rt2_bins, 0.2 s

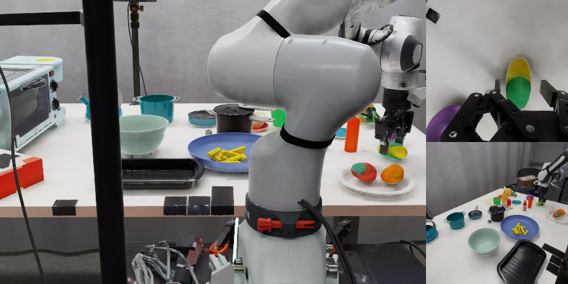R 581 -358 26, -2 0 -100, -64 77 1, 64. Camera -755 99 480, 95 1 -31, 1 -100 0

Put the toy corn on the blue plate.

0 128 128 128 128 128 128 69
